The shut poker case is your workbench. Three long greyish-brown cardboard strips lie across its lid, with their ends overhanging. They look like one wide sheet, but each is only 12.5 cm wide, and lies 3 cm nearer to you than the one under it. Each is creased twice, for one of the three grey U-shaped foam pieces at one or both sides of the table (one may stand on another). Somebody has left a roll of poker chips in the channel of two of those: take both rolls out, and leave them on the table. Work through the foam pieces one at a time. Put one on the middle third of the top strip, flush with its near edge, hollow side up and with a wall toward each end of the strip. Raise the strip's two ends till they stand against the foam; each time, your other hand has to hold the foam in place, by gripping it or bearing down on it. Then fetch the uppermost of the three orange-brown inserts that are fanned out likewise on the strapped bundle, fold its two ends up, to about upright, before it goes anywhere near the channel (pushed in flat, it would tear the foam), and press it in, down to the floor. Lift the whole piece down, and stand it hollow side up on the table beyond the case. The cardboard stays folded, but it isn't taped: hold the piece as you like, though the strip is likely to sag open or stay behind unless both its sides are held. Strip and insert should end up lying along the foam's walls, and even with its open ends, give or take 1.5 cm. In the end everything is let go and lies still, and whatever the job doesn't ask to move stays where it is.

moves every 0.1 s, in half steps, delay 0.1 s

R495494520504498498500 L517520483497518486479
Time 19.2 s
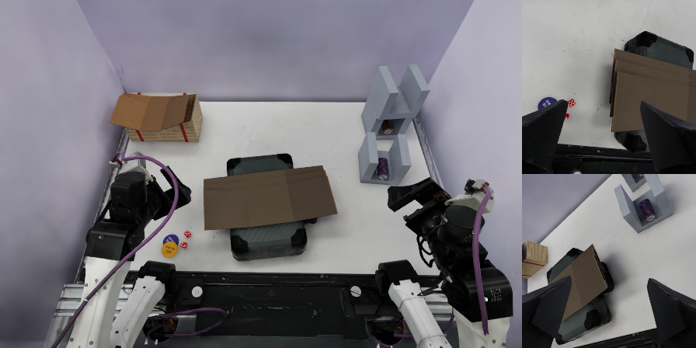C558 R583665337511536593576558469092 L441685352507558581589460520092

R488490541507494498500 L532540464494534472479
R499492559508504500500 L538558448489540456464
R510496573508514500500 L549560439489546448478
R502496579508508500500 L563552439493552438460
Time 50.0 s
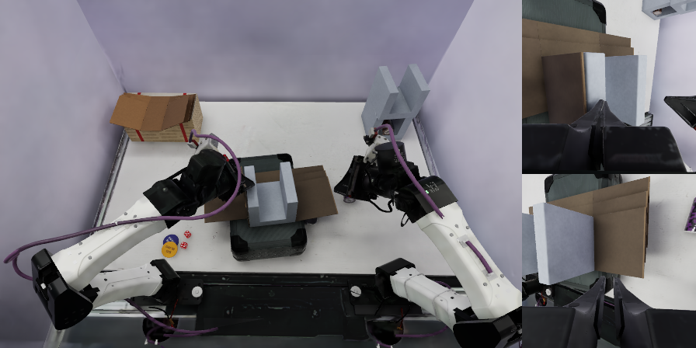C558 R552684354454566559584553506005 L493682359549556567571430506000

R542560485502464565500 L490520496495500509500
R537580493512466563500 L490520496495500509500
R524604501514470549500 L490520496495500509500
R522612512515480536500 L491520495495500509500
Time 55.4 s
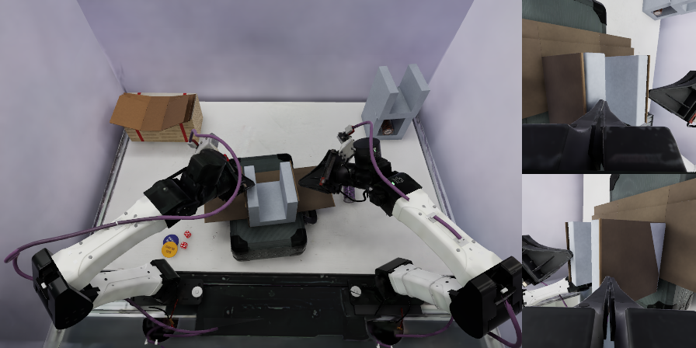C558 R527679361427547549557582506000 L493682359548556567572431506000

R558464486494492497500 L487462493495500509500
R543476486496494499500 L491432497497500506500
R528486488496496499500 L497404500501500501500
R511506483494494497500 L499412501506500497500
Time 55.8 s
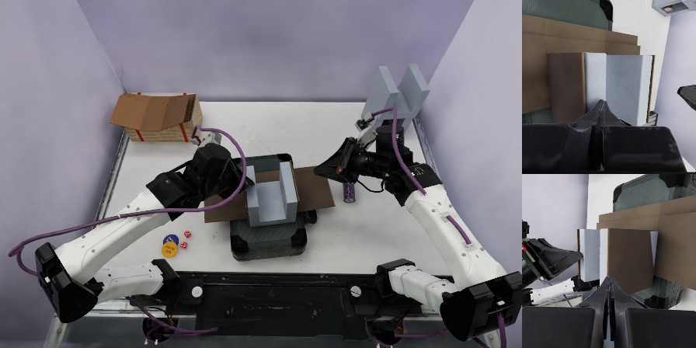C558 R535672363428545552556582507000 L493681359543565562577437511000

R505512480493494499500 L502414504512500490500
R504510482496494499500 L504424504515500484500
R504508484496494499500 L509424508517502483500
R504508484496494499500 L513418512519502480500
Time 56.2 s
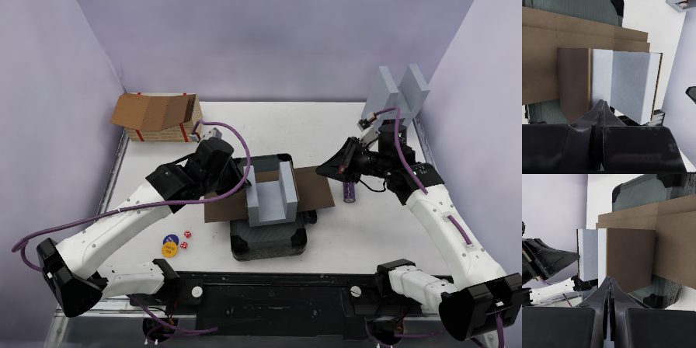C558 R535673363428546552557582506000 L491681358540569560580442514000

R504508484496494499500 L516416512521502478500
R502508486496496499500 L514422511519502480500
R503506489 L512436508517502483500
R503502494 L510456507512502487500
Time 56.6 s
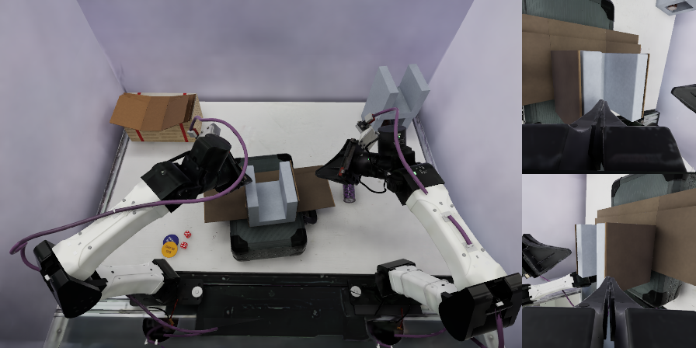C558 R535674361427547549557582506000 L492674359544563564577437510000

L509478505507500493500
L507496504
L504504501
L501506501
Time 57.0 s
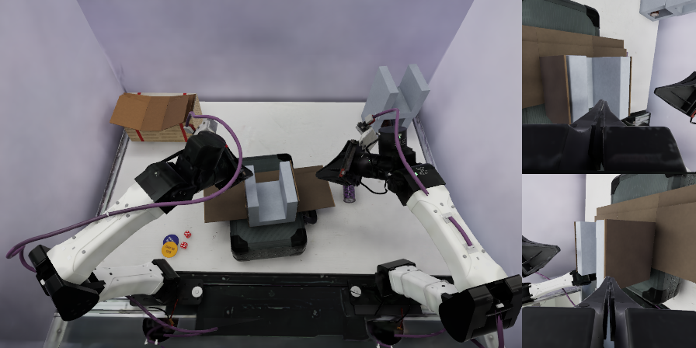C558 R536674360426548548557582506000 L493670360546559566574433507000

L500506500
L500506500
L501506499
L500506500
L499504501
hold
